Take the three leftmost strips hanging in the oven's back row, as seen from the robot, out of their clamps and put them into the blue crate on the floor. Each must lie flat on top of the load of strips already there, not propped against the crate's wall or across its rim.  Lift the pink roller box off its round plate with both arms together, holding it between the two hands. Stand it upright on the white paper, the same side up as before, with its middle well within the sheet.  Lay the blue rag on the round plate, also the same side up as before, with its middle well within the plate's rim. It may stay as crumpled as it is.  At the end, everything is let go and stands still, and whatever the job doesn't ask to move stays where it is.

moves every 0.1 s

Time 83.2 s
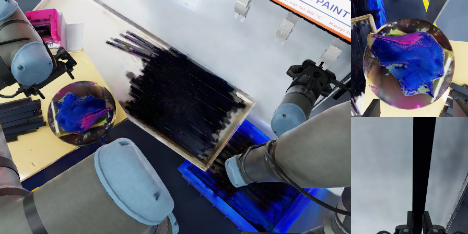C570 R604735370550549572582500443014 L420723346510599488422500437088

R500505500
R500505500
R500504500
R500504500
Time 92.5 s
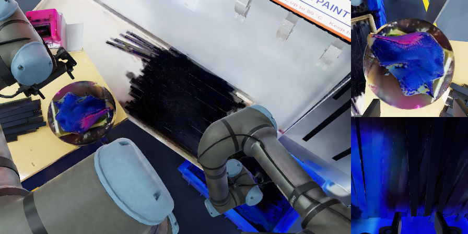C570 R599923305552584483552485584045 L420723346510599488422500437088

R504430495502503494500
R503450497502502496500
R501476500
R499494502
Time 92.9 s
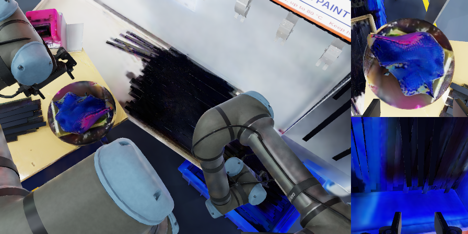C570 R600907304555582483553482583045 L420723346510599488422500437088

R499500502
hold
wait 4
R495489503500500499500
R482461506500501497500
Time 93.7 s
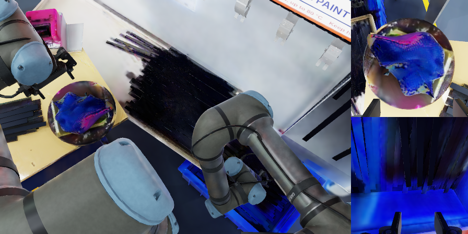C570 R599904304556581483553481583045 L420723346510599488422500437088

R468423506501502495500
R460395501502503494500
R464386492503503493500
R474397485502502493500
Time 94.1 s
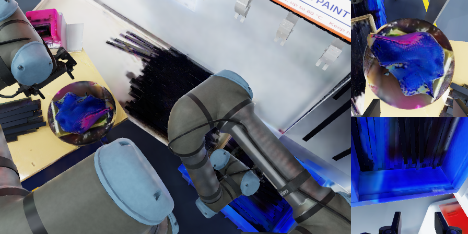C570 R586868303561577483554474580045 L420723346510599488422500437088

R485428485502501495500
R494467492
R498492497
R500500500
